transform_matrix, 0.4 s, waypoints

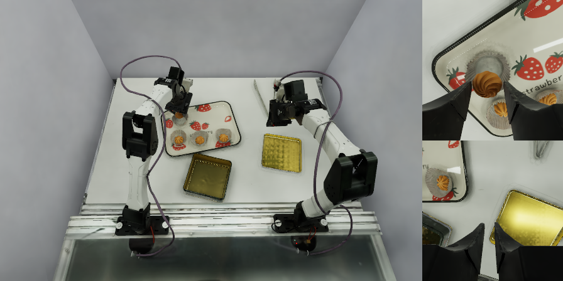R 365 -204 167, 51 26 -82, 16 -97 -21, 15. L 496 183 71, 36 -10 -93, -30 -95 -1, 43. Camera -169 45 952, 50 -1 -86, -1 -100 0
right matrix: 0.844 0.155 0.513 0.365 0.020 -0.966 0.259 -0.204 0.536 -0.208 -0.818 0.167; gripper: 0.015
left matrix: 0.882 -0.304 0.360 0.496 -0.285 -0.953 -0.105 0.183 0.375 -0.010 -0.927 0.071; gripper: 0.043

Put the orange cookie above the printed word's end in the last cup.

right matrix: 0.843 0.156 0.514 0.365 0.021 -0.966 0.259 -0.204 0.537 -0.208 -0.818 0.168
left matrix: 0.883 -0.305 0.357 0.496 -0.285 -0.952 -0.111 0.183 0.374 -0.004 -0.928 0.050; gripper: 0.028
